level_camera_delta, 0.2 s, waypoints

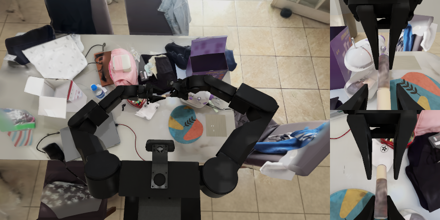R 37 959 416, -63 78 1, 2 1 100, 15. L -7 973 419, 99 13 -2, -2 0 -100, 33. Camera 1172, 0 95 32, 100 0 0

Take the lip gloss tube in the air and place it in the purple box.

R500497501501500501496 L500500500500500500501
